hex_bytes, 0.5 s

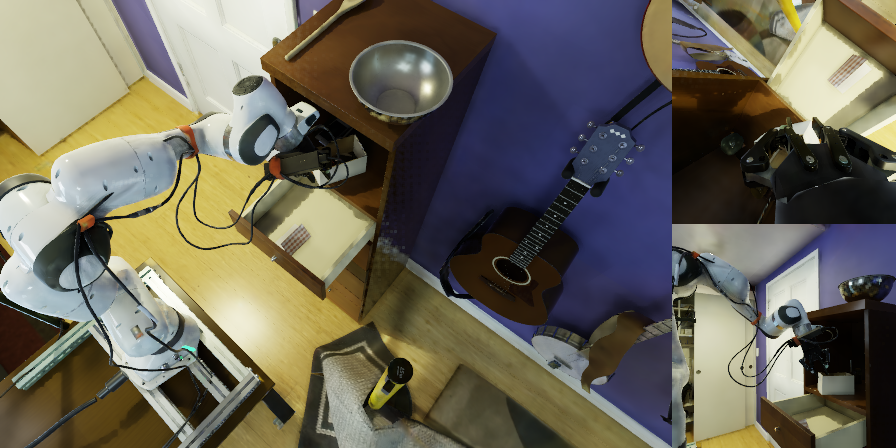R -41 963 635, 40 92 -4, -92 40 1, 40. Camera 1284, 0 89 45, 100 0 0

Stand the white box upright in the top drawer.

6BB89F77A7996E960A869
